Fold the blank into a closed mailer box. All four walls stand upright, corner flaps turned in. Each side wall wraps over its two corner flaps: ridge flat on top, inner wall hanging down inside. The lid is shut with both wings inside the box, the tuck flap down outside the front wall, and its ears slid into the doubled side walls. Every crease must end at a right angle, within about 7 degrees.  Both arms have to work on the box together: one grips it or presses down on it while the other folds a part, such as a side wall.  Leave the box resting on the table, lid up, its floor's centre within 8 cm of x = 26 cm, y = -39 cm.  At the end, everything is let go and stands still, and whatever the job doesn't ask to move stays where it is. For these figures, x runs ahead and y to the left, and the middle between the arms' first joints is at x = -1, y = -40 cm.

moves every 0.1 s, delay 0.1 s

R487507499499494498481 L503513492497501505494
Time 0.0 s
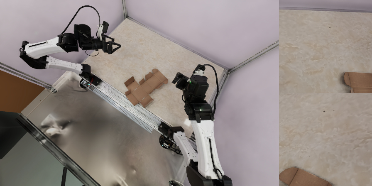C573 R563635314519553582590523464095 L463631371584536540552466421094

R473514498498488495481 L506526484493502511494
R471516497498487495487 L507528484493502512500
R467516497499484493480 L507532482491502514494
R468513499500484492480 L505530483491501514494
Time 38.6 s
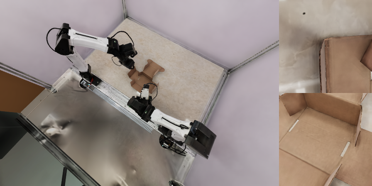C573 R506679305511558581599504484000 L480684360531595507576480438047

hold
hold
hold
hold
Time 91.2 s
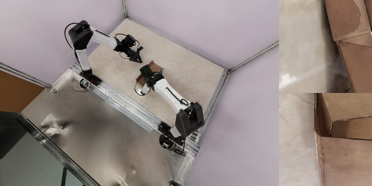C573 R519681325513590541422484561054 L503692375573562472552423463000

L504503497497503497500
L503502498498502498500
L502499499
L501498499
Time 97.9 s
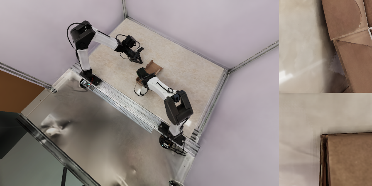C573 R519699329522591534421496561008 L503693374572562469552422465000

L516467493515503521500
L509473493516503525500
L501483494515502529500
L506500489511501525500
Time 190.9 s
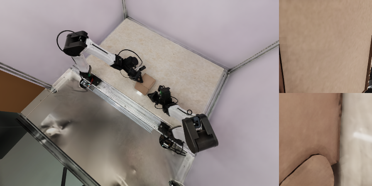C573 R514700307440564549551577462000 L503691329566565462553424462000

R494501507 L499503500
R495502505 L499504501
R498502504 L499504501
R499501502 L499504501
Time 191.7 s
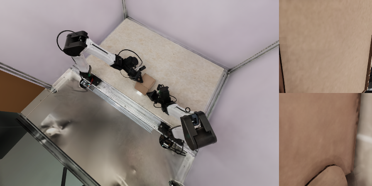C573 R512700309440563550550578462000 L503691329566565461553424462000

R498498497 L499504501
R499498497 L499504500
R499499498 L499504500
R499499498 L499504501
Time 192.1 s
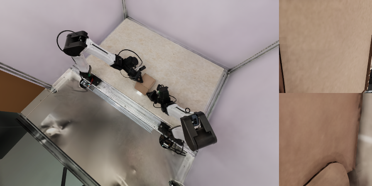C573 R512700309440563550550578462000 L503691329566565461553424462000

R499500498 L499504501
R499500498 L499504500
R500500498 L499504500
R500500498 L499504501
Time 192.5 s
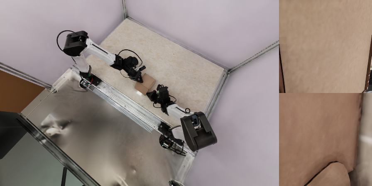C573 R512699309441563550550578462000 L503691329566565461553424462000

R500500498 L499504501
L499504501
L499504500
L499504500
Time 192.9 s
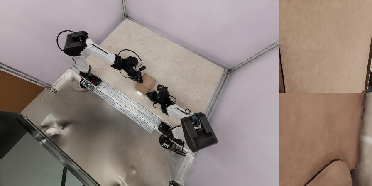C573 R512699308441562551550578463000 L503691329566565461553424462000

L499504501
L499504501
L499504500
L499504500
L499504500
R502503501 L499504501
R504504503 L499504500
R506505505 L499504501
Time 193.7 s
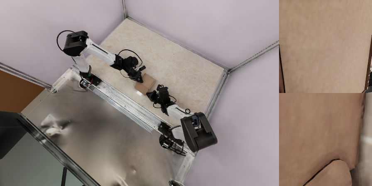C573 R512699308440562551550578463000 L503691329566565461553424462000

R506506505 L499504501
R504505506 L499504500
R500503507 L499503500
R497502507 L499504501
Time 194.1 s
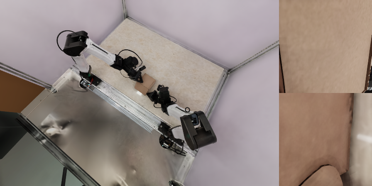C573 R513700308440563550549578461000 L503691329566565461553424462000

R495501509 L499504501
R496499509 L499504500
R497497510 L499504500
R497496509 L499504501
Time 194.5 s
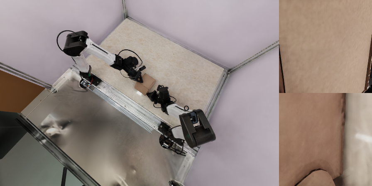C573 R513702309441563550549577460000 L503691329566565461553424462000

R497496509 L499504501
R497496508 L499504501
R497497508 L499504500
R498497507 L499504501
R498497507 L499504501
R498496507 L499504501
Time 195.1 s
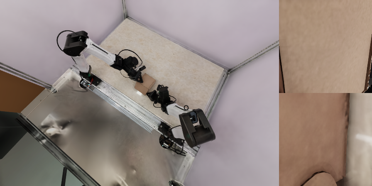C573 R512702309441563550549577460000 L503691329566565461553424462000

R498496506 L499504500
R498496506 L499504500
R498496506 L499503500
R498496505 L499504500
R498496504 L499504500
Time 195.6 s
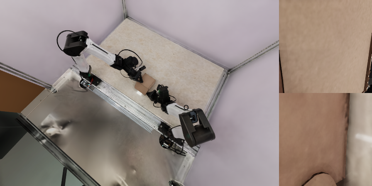C573 R512702309441564549550577460000 L503691329566565461553424462000

R498495501 L499504500
R497495501 L499504500
R497494500 L499504500
R497494499 L499504500
R496493499 L499504500
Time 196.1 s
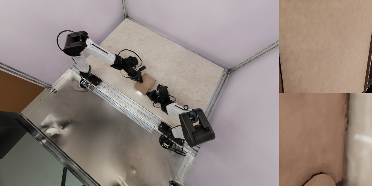C573 R512702310441564550550577460000 L503691329566565461553424462000

R496493498 L499504500
R495492497 L499503500
R495492497 L499504500
R495492497 L499504500
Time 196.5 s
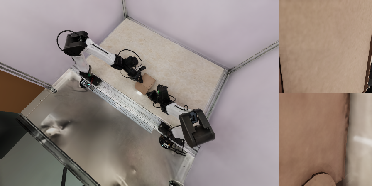C573 R512702309442565550551576460000 L503691329566565461553424462000

R496493498 L499504500
R497493498 L499504501
R497493498 L499504501
R498494499 L499504500
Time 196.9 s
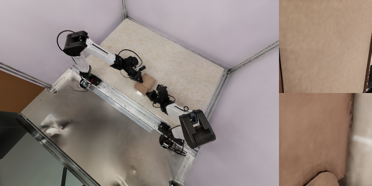C573 R512701309442564550551576461000 L503691329566565461553424462000

R498496500 L499503500
R498498500 L499504500
L499504501
L499504501
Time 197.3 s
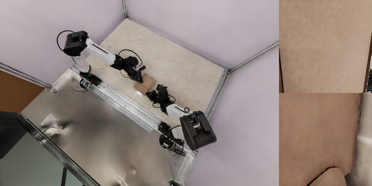C573 R511700309441564550551577462000 L503691329566565461553424462000

L499504500
L499504500
R499500500 L499504500
R498500499 L499503501
